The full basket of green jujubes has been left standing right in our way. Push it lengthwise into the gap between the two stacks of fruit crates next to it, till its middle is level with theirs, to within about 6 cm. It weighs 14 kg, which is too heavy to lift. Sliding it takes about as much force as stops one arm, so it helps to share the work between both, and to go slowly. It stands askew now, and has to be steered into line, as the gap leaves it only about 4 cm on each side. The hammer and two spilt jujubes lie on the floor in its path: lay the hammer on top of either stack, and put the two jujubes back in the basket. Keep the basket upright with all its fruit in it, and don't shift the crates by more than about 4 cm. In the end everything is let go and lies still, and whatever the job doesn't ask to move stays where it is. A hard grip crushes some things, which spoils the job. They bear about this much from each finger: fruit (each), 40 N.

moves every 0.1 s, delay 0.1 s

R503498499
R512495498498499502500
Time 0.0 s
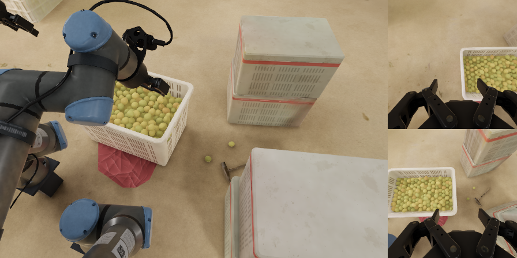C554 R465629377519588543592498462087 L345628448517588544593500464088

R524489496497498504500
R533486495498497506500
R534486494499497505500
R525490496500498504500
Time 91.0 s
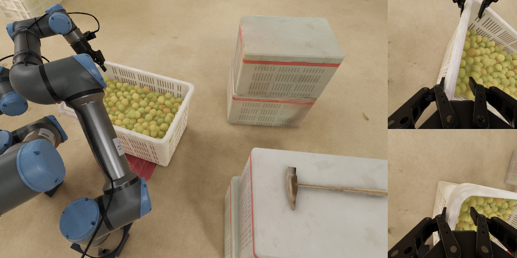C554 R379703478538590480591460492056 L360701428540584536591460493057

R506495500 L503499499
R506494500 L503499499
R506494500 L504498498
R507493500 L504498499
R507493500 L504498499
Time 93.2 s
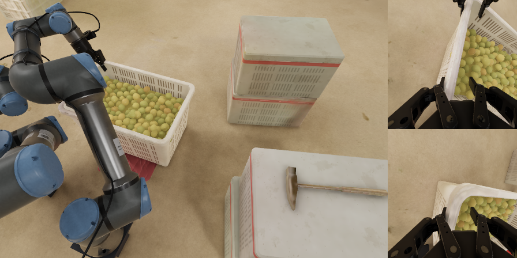C554 R380702478538591481591460492056 L361700427540584536591460493057

R509495499 L505500499
R509495499 L505500498
R509495499 L505500498
R509494499 L506499498
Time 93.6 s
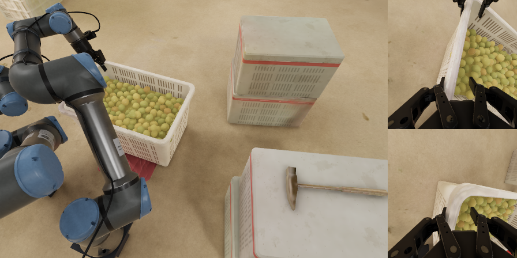C554 R380701478538591481591460492056 L361700427540584537591460493057

R509495499 L505500499
R509495500 L506499499
R509495499 L505500499
R500500500 L500500500500500500500
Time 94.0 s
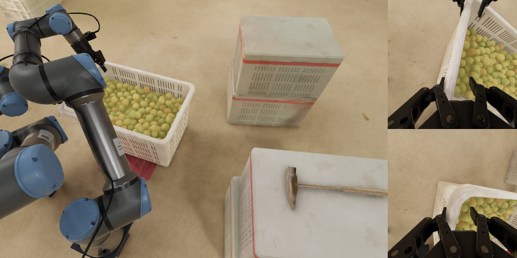C554 R380703478538590480591460492056 L361700427540584536591460493057

L500500500
R497497503 L498501502
R499494502 L497500503
R499495502 L495500503
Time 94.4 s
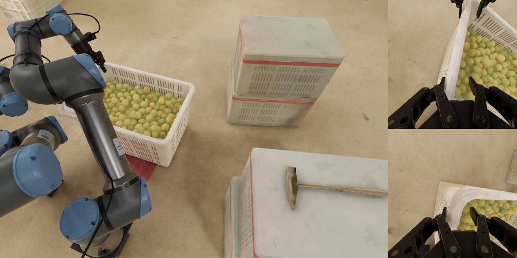C554 R379704478538590480591460492056 L361700427540585536591460493056

L497500502
hold
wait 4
R500500499 L501500499501500499500
R501500497 L501501497502501499500
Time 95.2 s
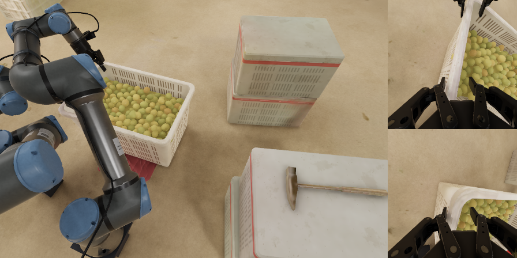C554 R379702479538590481591460492056 L360700427540585536591460493056

R501500496 L502501496
R500498497 L502501496
R500497497 L502501496
R500497497 L501502495
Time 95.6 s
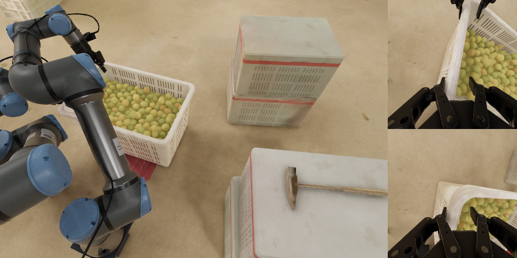C554 R379703477538590480591459492056 L361701426541584537591460491056

R501496498 L501502497
R502496500 L501501499
R503496500 L502500500
R504496500 L502500499
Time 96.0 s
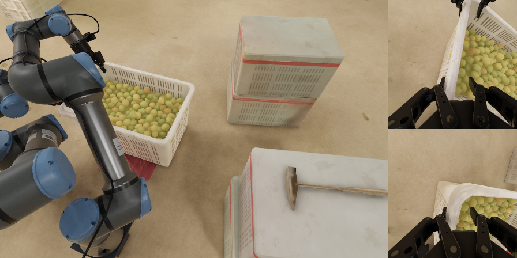C554 R380703476538590480591459492056 L361701425540584537591460491056

R504496500 L502500499
R505495500 L502500499
R505495500 L502500499
R505494500 L503499499
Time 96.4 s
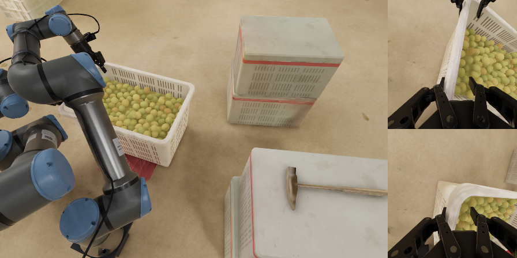C554 R380703476538590481591460492056 L361701425540584537591460492057

R506494500 L503499499
R506493500 L503498499
R506493500 L503498499
R507492500 L503497499
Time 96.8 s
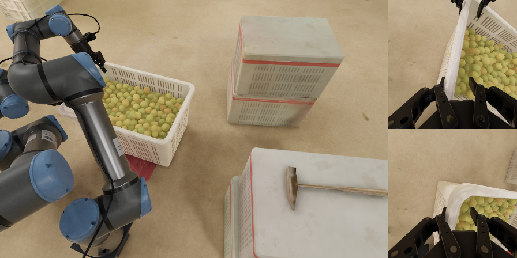C554 R380703476538590480591460492056 L362701425540584537591460492057

R507492500 L503497500
R507492500 L504497500
R507492501 L503497500
R507492500 L503497500
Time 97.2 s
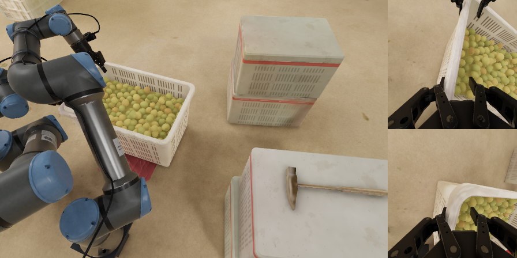C554 R380702476538590480591460492056 L362700425540584537591460492057

R507492500 L503498500
R507493501 L503498500
R507493501 L503498500
R507493501 L503499500
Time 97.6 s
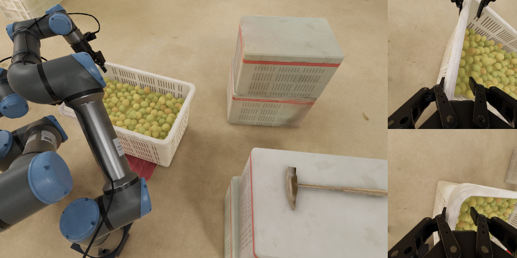C554 R380702476538590480591460492056 L362700425540584537591460492057

R507493500 L504499500
R507494500 L504499500
R507494500 L504499499
R507494500 L503499499
R507494500 L504499499
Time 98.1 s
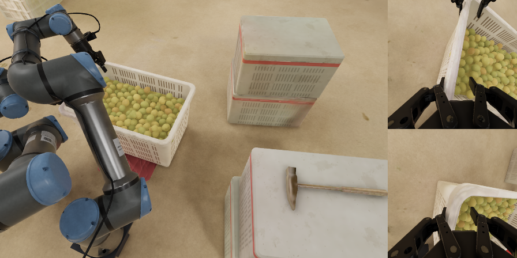C554 R381702476538590480591460492056 L362700425540584537591460492057

R507494500 L504500499
R508494500 L504500499
R508494500 L504500499
R508494500 L504500499
R508494500 L504500499
R508494500 L505500499
R508494500 L505499499
